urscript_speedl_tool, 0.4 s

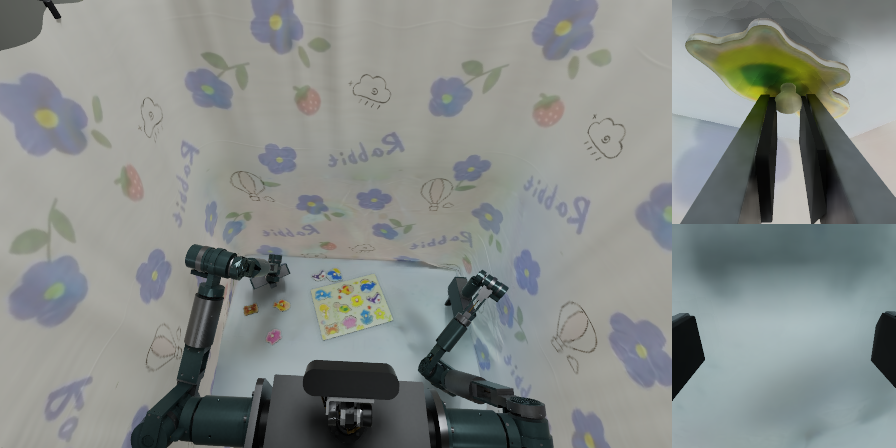R 448 1174 474, -6 100 -4, -4 -4 -100, 80. L -293 1196 660, -26 82 51, -89 0 -46, 10. Camera 1251, 0 79 62, 100 0 0

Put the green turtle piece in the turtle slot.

speedl(in_tool([0.000, 0.000, 0.000, 0.00, 0.00, 0.00]), a=5) # right
rq_move(0) # right
speedl(in_tool([0.121, -0.152, -0.104, 0.09, -0.07, 0.05]), a=5) # left
rq_move(255) # left
